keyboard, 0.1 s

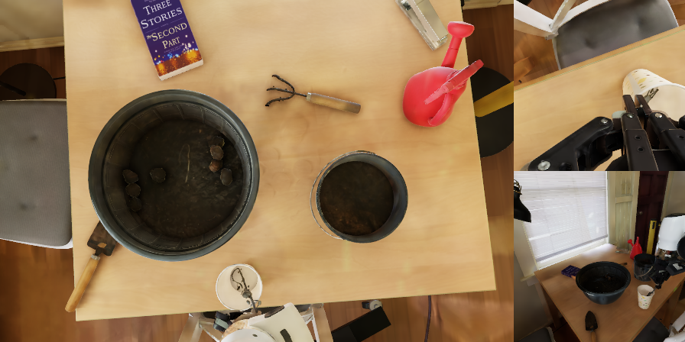R -36 794 -198, 0 100 1, -97 0 26, 7. Camera 947, -4 100 8, 100 4 0

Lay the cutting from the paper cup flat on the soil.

> d1 r20 s1 x7
